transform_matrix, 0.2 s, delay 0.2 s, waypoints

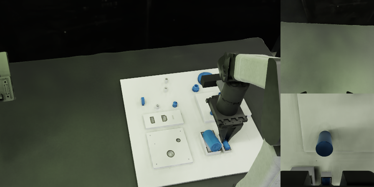R 224 -310 29, -3 0 -100, -3 -100 0, 11. L 332 253 215, 70 1 -72, 1 -100 0, 73. Camera -107 12 714, 61 -14 -78, -20 -98 2
right matrix: 0.999 -0.031 -0.029 0.224 -0.031 -1.000 -0.004 -0.310 -0.029 0.005 -1.000 0.029; gripper: 0.011
left matrix: 0.717 0.015 0.697 0.332 0.009 -1.000 0.012 0.253 0.697 -0.002 -0.717 0.215; gripper: 0.073

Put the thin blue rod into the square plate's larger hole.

right matrix: 0.996 -0.029 0.085 0.228 -0.030 -1.000 0.004 -0.311 0.085 -0.007 -0.996 0.027; gripper: 0.000
left matrix: 0.718 0.015 0.696 0.332 0.009 -1.000 0.012 0.253 0.696 -0.002 -0.718 0.215
